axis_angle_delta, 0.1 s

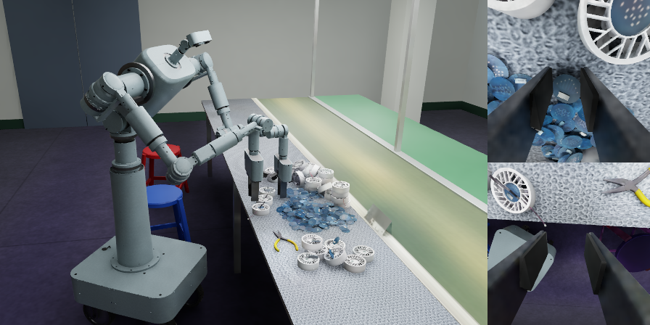R 481 -139 135, 0 0 -100, 52 -85 0, 43. L 519 162 22, 0 1 -100, -53 85 1, 29. Camera 999 -1675 866, -32 88 -34, 94 34 0

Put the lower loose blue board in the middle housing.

right position: 0.0 0.0 0.0; rotation: -0.21 -0.36 -0.91 0.1; gripper: 4.3
left position: -0.3 -0.2 2.8; rotation: -0.81 -0.59 0.05 0.3; gripper: 2.5
